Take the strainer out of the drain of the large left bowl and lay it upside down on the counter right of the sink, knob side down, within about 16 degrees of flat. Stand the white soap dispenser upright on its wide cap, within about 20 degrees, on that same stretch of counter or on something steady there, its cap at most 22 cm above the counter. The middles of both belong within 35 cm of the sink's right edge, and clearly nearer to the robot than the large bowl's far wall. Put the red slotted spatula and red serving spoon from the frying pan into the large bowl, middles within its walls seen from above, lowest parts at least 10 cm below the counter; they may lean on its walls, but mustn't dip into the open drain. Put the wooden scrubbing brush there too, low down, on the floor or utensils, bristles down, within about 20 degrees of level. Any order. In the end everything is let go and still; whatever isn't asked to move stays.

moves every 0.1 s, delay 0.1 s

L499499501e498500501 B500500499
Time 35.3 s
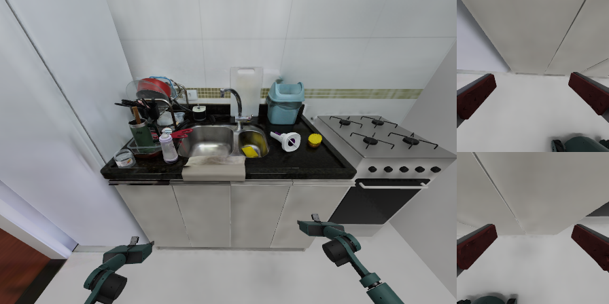C536 R601690358499575567600503498086e610640236 L396700337497574567600499505086e396642215 E500536

L497491507502500498500e493499503
L492486511504500497500e485498504
L487481515505500497500e478497505
L483474518506500496500e471495507
L481468521507500494500e464492508
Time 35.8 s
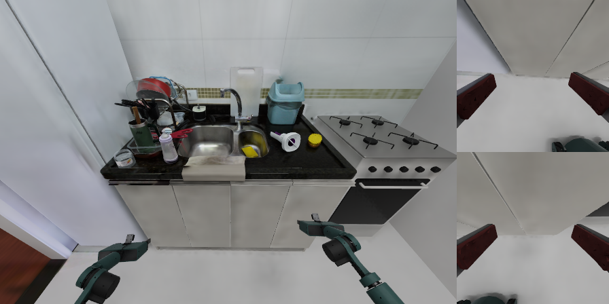C536 R601690358499574567600503498086e610640236 L391696339500572569600495505086e388640216 E500536

L480462523508500494500e459489510
L480455525509501493500e455485511
L481448525509503492500e451480513
L483442525508503492500e449474515
L488436524508503491500e448468517
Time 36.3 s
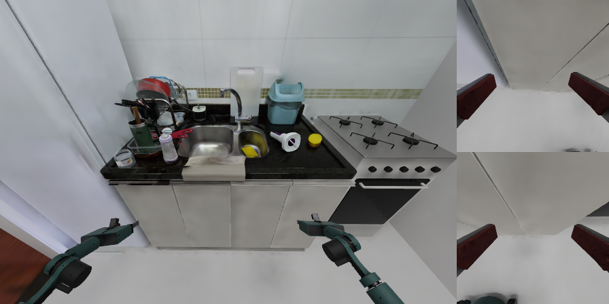C536 R601690358499574567600503498086e610640236 L379675351509561578598482503086e365632221 E500536

L494431521508505490500e448461517
L499428518507506490500e450455518
L505426514505507490500e453449519
L512425509503508489500e456442520
L519426504502508489500e461436519
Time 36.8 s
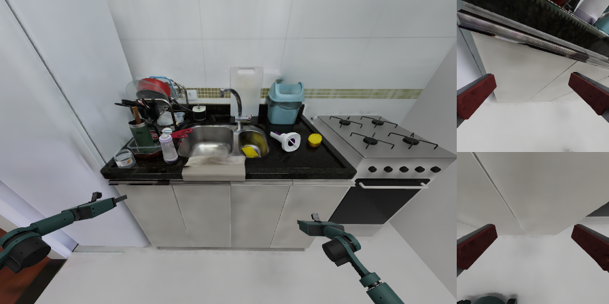C536 R601690358499574567600503498086e610640236 L377639360527549583593464491086e338608229 E500536

L525429499500508490500e468432518
L529434494498508490500e475429517
L533439489496507491500e482426515
L536446484494506492500e489425513
L537453480492506493500e496425511
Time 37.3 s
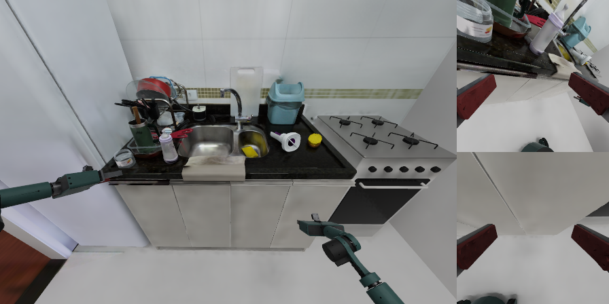C536 R601690358499574567600503498086e610640236 L392604357546546576582446482086e324571237 E500536

L537461477491505493500e503427509
L535466476490503494500e510427506
L533474475489501495500e516431504
L532483475489500496500e520440503
L528487476489499497500e523444501
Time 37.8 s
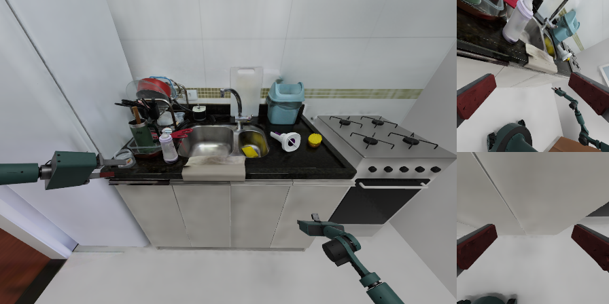C536 R601690358499574567600503498086e609640236 L410587345556553564574434490086e327533241 E500536

L524491477489498497500e525449500
L520494478490497498500e526455498
L517497481491496499500e525461498
L514499484492496499500e524468498
L511500486494496499500e521474497
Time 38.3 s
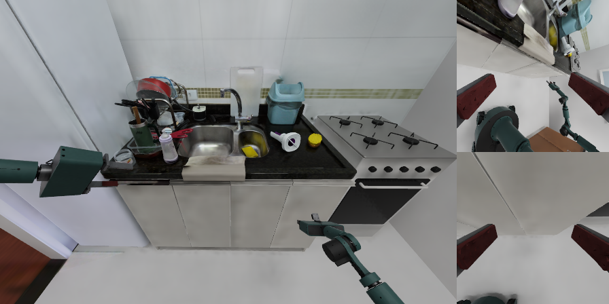C536 R601690358499574567600503498086e609640236 L421584334554562556572431508086e340509242 E500536

L508500489495496499500e517480497
L506500492497498500500e513486498
L504500495e508492499
L503499497e502497499
L502498499
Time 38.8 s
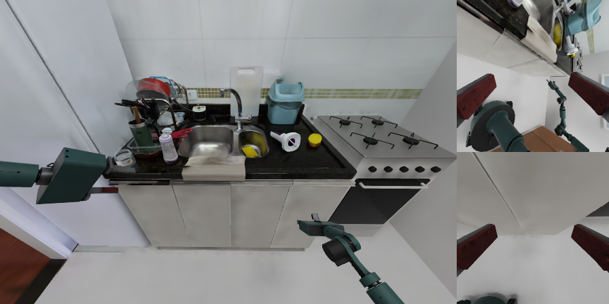C536 R601690358499574567600503498086e609640236 L424585330552566555571431516086e347500241 E500536

L502498499
L502498499
L502498499
hold
hold
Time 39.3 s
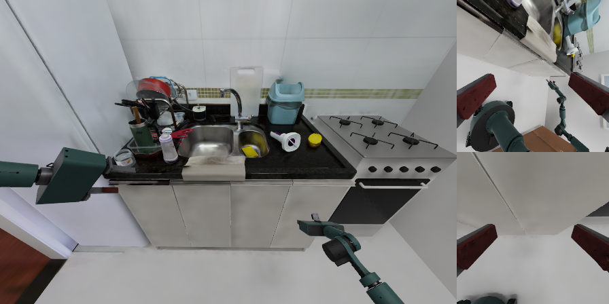C536 R601690358499574567600503498086e610640236 L424585330552566555571431516086e347500241 E500536

hold
R502500499e502500499
R507498499501502502500e507499496
R514496498503503505500e514498491
R521492496505504507500e522497487
R527487495506506509500e528495483
R530482494507506510500e534492481
R533476492508506512500e540487477
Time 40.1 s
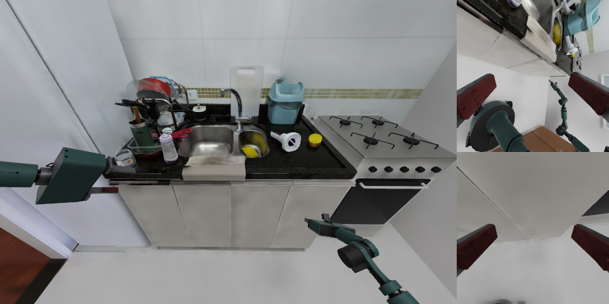C536 R611685357495568573598517491086e621638230 L424584330552566555571431516086e347500241 E500536

R534470490509506514500e544483475
R532462489510505516500e546477473
R530453488510504518500e548470472
R525446486510503519500e550463473
R517440484509502521500e550455474
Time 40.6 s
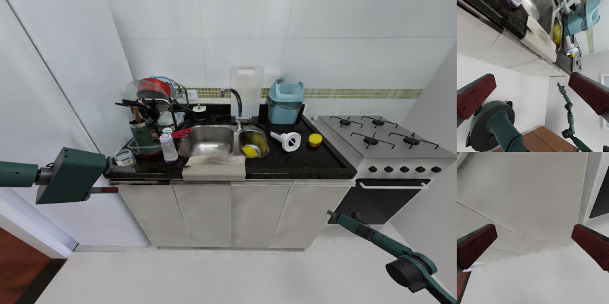C536 R627664352483550585586549488086e645625217 L424584330552566555571431516086e347500241 E500536

R508435483508500523500e548448477
R500432483506498524500e545442482
R491431482504497525500e541435487
R483431481501497527500e537430493
R475433481499495528500e531426500
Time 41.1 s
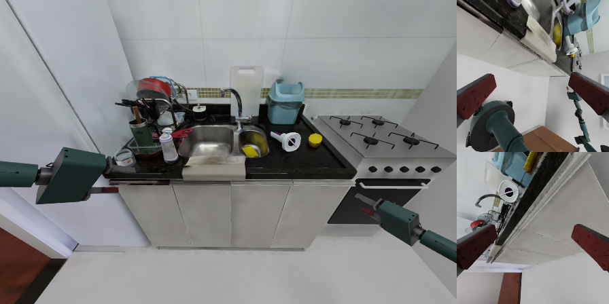C536 R627626343463528589552585495086e669595208 L424584330552566555571431516086e347500241 E500536

R468438482496494529500e526423508
R465444483492495530500e518424515
R462452484489496529500e511425522
R461460486487497529500e504428529
R462468487485498528500e497433534
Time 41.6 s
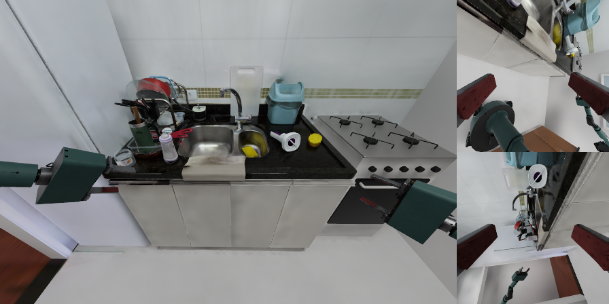C536 R609595333445512582498599484086e679555215 L424584330552566555571431516086e347500241 E500536

R465477488483499526500e492438537
R467485490481501525500e486443542
R470493491481503522500e482450544
R473499491481504519500e479458544
R477504491481505517500e477465541
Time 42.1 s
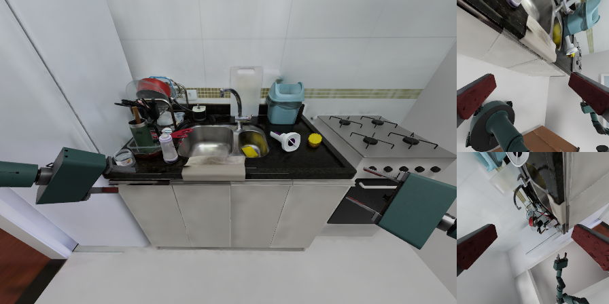C536 R591585327441512580453575454086e673525235 L424584330552566555571431516086e347500241 E500536

R481507492483505514500e476472540
R485510492485506512500e477478537
R488511491487506509500e478484532
R491511492488505507500e480487526
R494508493491504505500e484490520
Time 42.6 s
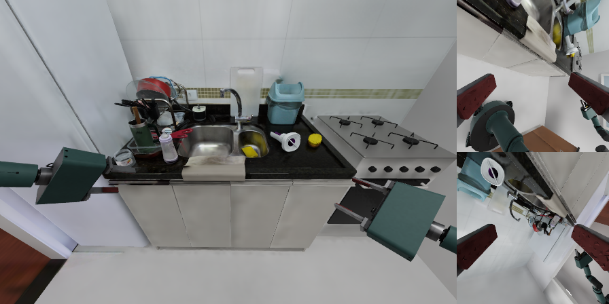C536 R583589322446523581432545442086e661512254 L424584330552566555571431516086e347500241 E500536

R496506495494503503500e488494515
R498504497496502502500e493498509
R499502499e498500504
hold
hold
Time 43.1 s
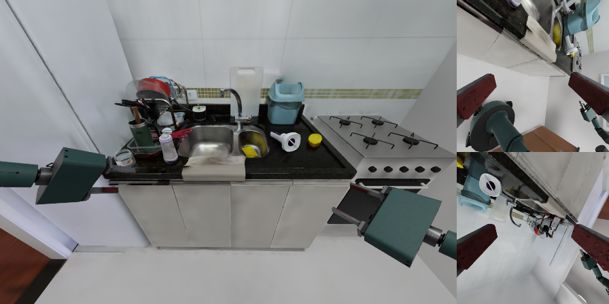C536 R581591320448528581428537441086e656509260 L424584330552566555571431516086e347500241 E500536

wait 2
B505498500
B509497500
B514495500
B517494500
B518493500
B518493500
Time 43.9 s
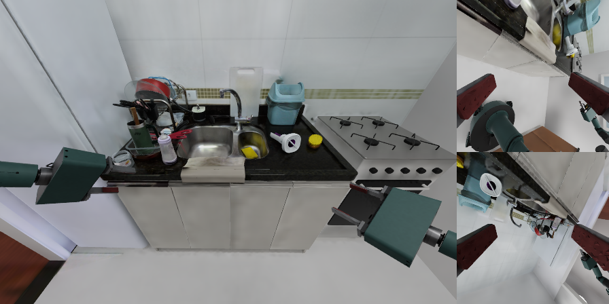C537 R582593320449528581427537442086e656511258 L425586331553566554571431515086e347502243 E500536

B518493500
B518493500
B518493500
B518493500
B518493500
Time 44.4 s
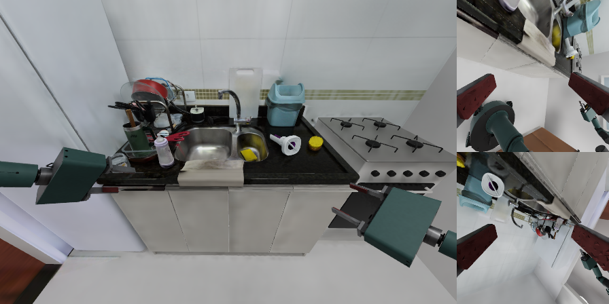C536 R579593317448528581428537441086e653511257 L422587327552566555571431516086e345502239 E500536

B517493500
B517493500
B517493500
B518493500
B518493500
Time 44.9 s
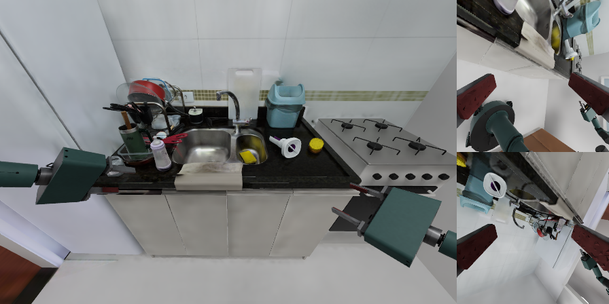C536 R586591320449528582427537442086e659509259 L429584333553566554571431515086e351500245 E500536

B518493500
B518493500
B518494500
B518494500
B518494500
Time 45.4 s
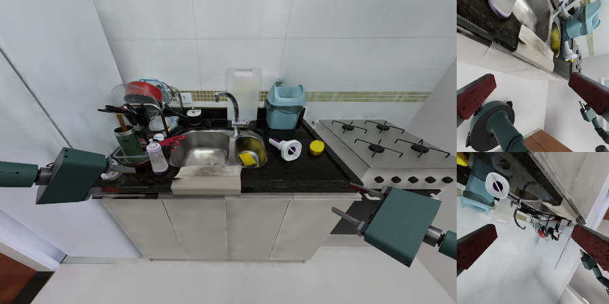C536 R580595323448528581428537441086e655513263 L422588332552566555570431516086e346504243 E500536

B518493500
B518493500
B518493500
B518493500
B517493500
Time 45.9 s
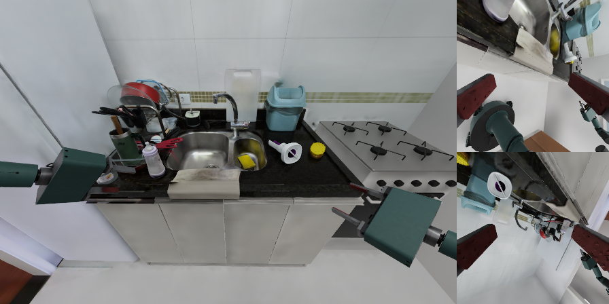C536 R583590323448528581428537441086e658507262 L426583333552566555571431516086e349499244 E500536

B517493500
B517493500
B518493500
B518493500
B518493500
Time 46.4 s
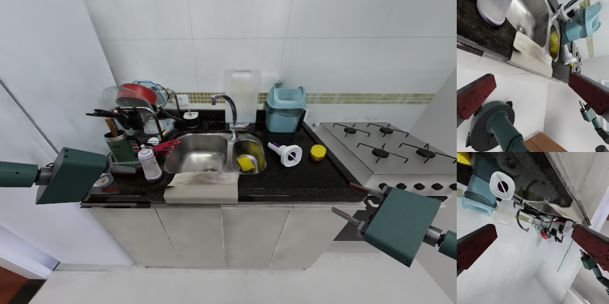C536 R582592322447528580429537441086e657509262 L424585330552566555570431516086e348501241 E500536

B518493500
B518493500
B518493500
B518493500
B518493500
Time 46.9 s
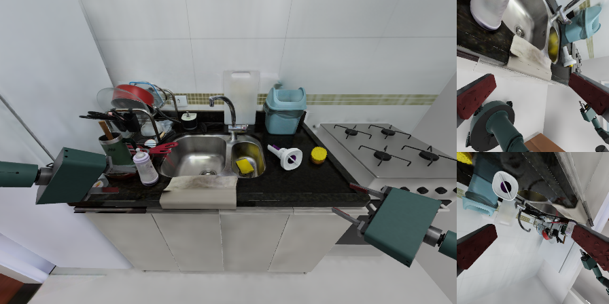C536 R583595325447528580429537441086e659512266 L426588334552566555570431516086e350504244 E500536

B518493500
B518494500
B518494500
B517494500
B517493500
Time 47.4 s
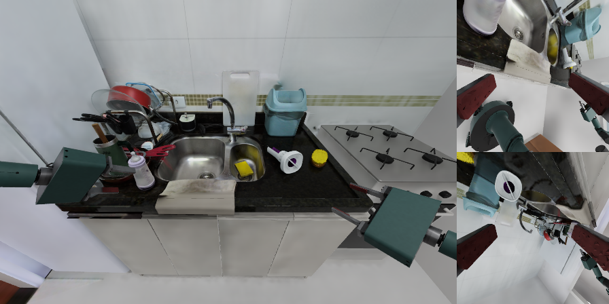C536 R580592323448528581428537441086e655509262 L423585332552566555571431516086e347501243 E500536

B517493500
B518493500
B518493500
B518493500
B518493500
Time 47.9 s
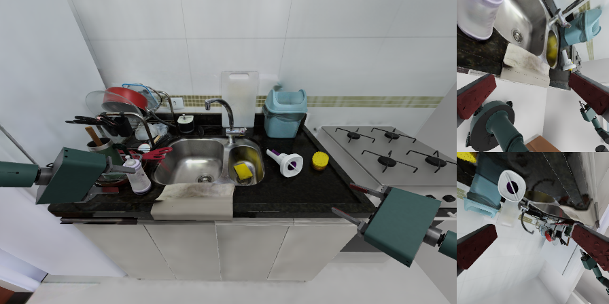C535 R583592324449528581428537442086e657510263 L426585336553566554571431515086e348501248 E500536

B518493500
B518493500
B518493500
B518493500
B518493500
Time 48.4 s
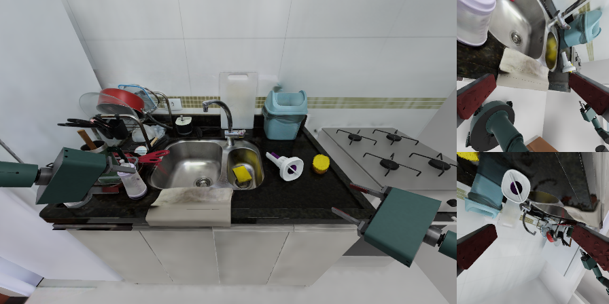C536 R576589321448528581428537441086e651507260 L419582330552566555571431516086e343498241 E500536

B518493500
B518493500
B517493500
B517493500
B517493500
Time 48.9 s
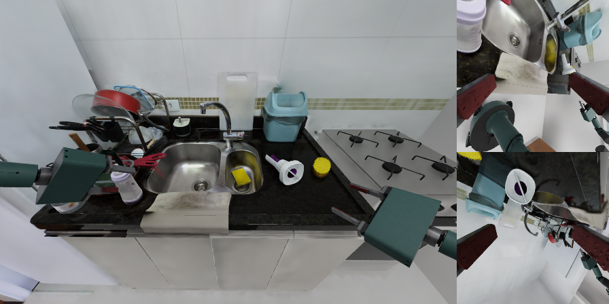C537 R583592324449528581428537442086e657509263 L426585335553566554571431515086e348501247 E500536

B518494500
B518494500
B518494500
B518493500
B518493500
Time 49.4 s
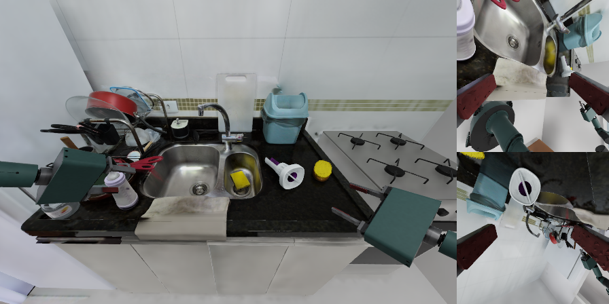C536 R580591322449528581428537442086e654509261 L423584333553566554571431515086e345500245 E500536

B518493500
B518493500
B518493500
B518493500
B518493500
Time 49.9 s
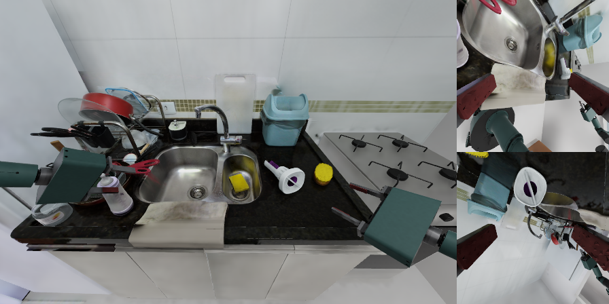C536 R579592320448528581429537441086e654510260 L422585329552566555570431516086e346501240 E500536

B518493500
B517493500
B517493500
B517493500
B518493500
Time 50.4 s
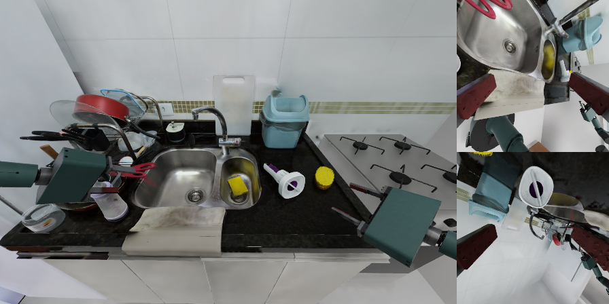C536 R581592320449528581427537442086e655509259 L424585332553566554571431515086e346501244 E500536

B518493500
B518493500
B518493500
B518493500
B518494499
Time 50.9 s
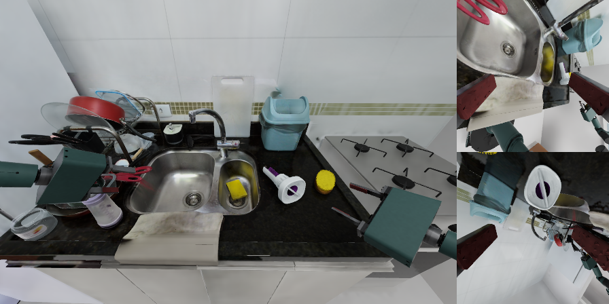C536 R579593322448528581428537441086e654510262 L422586332552566555571431516086e345502243 E500536

B518494500
B518493500
B518493500
B518493500
B518493500
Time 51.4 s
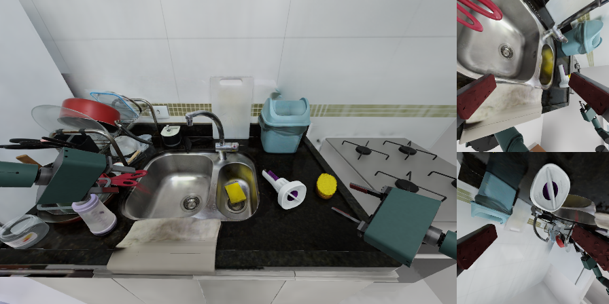C536 R582592320448528581428537441086e657509260 L426585330552566555571431516086e349501241 E500536

B517493500
B517493500
B517493500
B518493500
B518493500
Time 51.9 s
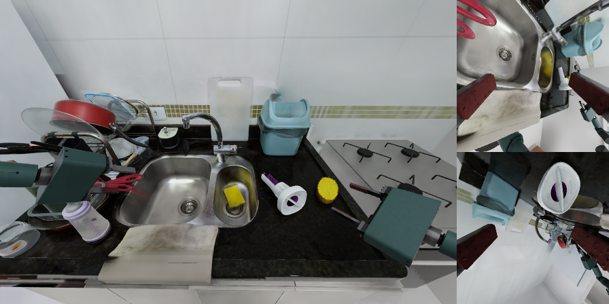C537 R577592321448528581428537441086e652510261 L420586331552566555571431516086e343501242 E500536

B518493500
B518493500
B518494500
B518494500
B518493500
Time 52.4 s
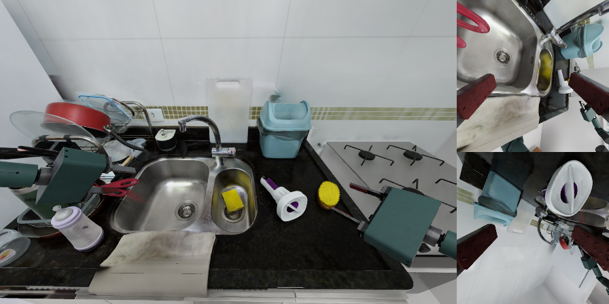C535 R583589322448528581428537441086e658506262 L426582332552566555571431516086e350498243 E500536

B518493500
B518493500
B518493500
B518493500
B517493500
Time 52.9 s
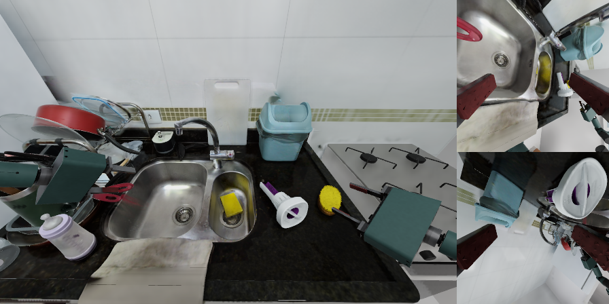C536 R580592321448528581428537441086e655509260 L423585331552566554571431515086e346501243 E500536

B517493500
B517493500
B518493500
B513495500
B509497500
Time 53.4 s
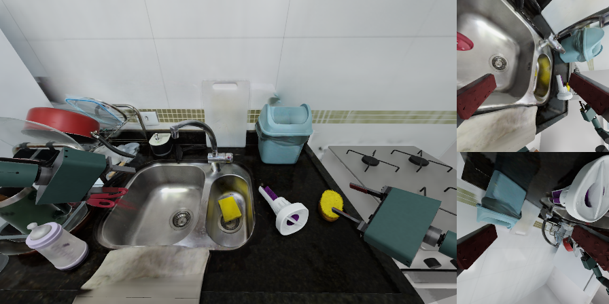C536 R582591321448528581428537441086e657508260 L425584331552566554571431515086e348499242 E500536

hold
hold
hold
hold
E500578
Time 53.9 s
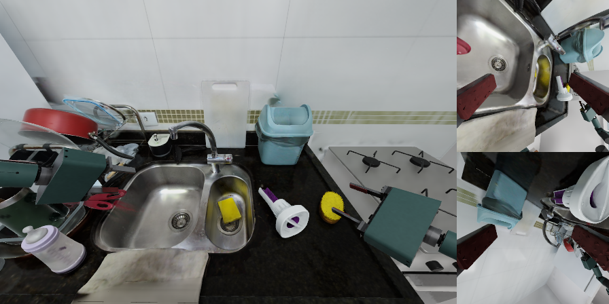C536 R582591320448528581428537441086e656508259 L425584331552566554571431515086e348499242 E500537

E500578
E500532
hold
hold
hold
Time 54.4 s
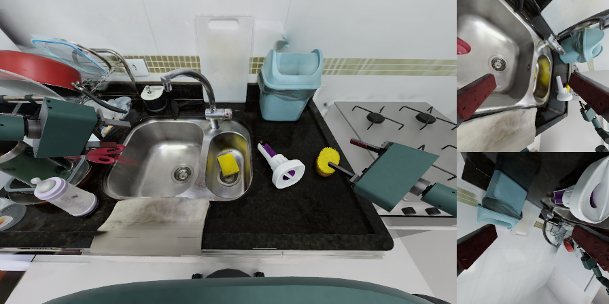C552 R579586319448528581428537441086e654503259 L422579328552566555570431516086e346495239 E500552

L498504503500501503500e504498504
L494513511502504512500e516491514
L491525519504509522500e533483527
L495535523505516530500e548482540
L507543523505521533500e559487550
L522549518505527532500e565497555
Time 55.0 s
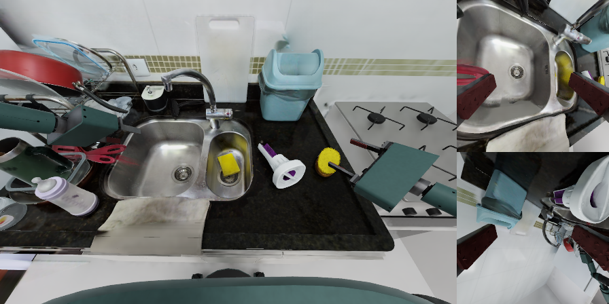C552 R579586319448528581428537441086e654503259 L421590337535578551592460498086e362489253 E500552

L535553510503531529500e567507554
L542552501501529523500e561515547
L540544495500524516500e548517535
L527528494500515509500e532512520
L511511496500506503500e513505507
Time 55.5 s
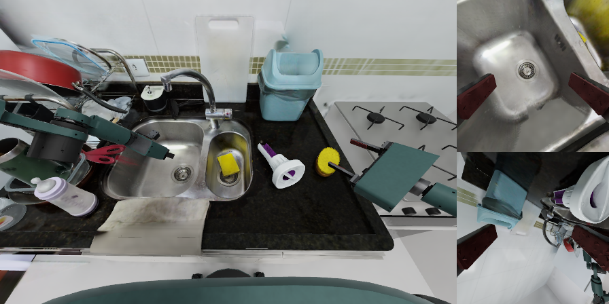C552 R580586319448528581428537441086e654503259 L439614341522589541587501451086e390493277 E500552

L502502499
hold
hold
hold
L498509504499498501500e510503505
L491532514495493501500e528515518
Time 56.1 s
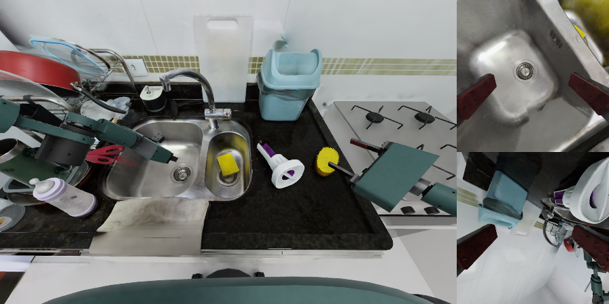C552 R579586319448528581428537441086e654503259 L440616340522589540585503448086e392494278 E500552

L485559523492488502500e547533531
L483578525491486503500e561551537
L487586520491490504500e567565533
L495596514490489503500e587579526
L509600506489493502500e604587514
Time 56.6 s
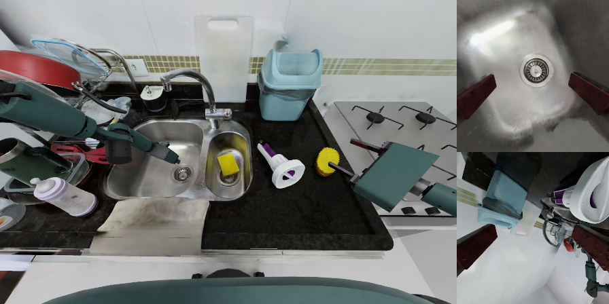C552 R579586319448528581428537441086e654503259 L433643353511593535593503463086e409513293 E500552

L521590496489497501500e608584501
L527569490491499499500e600567491
L521539489495500498500e584540483
L505511495e570514480
Le565506479
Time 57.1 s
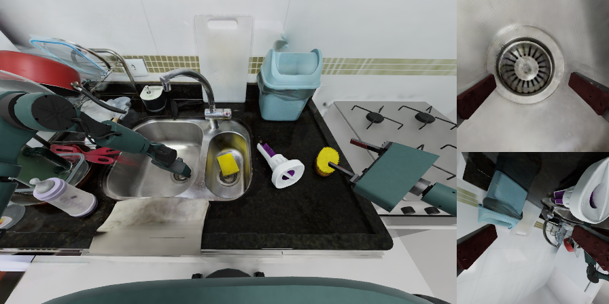C552 R579586319448528581428537441086e654503259 L439671351509597524594500465086e422538301 E500552

Le566505479
Le565505479
Le565505479
L499502501500500500460
L498505503500500500460
L497506503500500500460
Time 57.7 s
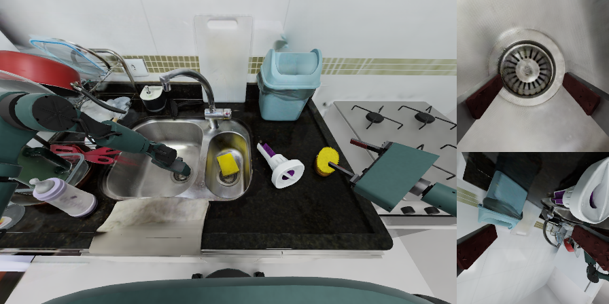C552 R579586319448528581428537441086e654503259 L439672352509597524594500466062e422539301 E500552

L497506503500500500469
L497506503500500500483
L497506503500500501494e489508504
L499508503e488509504
L500509503
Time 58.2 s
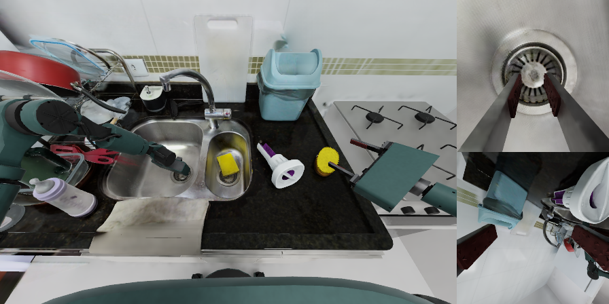C552 R579586319448528581428537441086e654503259 L437675355508597525594501466024e419542302 E500552

L501510501
L501509501
L501509501
L501509502
L501506501e493508502
